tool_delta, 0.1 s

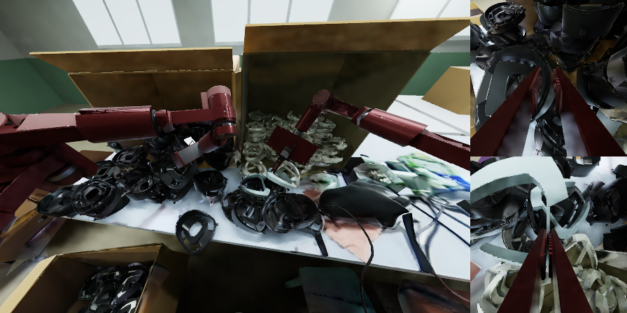R 152 405 367, -45 84 -30, -81 -24 54, 2. L -190 349 399, -56 66 50, 69 2 73, 13. Base. Camera 1306, -1 67 74, 100 2 0

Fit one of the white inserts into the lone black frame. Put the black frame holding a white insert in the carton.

R524491473500500500498 L517490474500500500487 B500500500
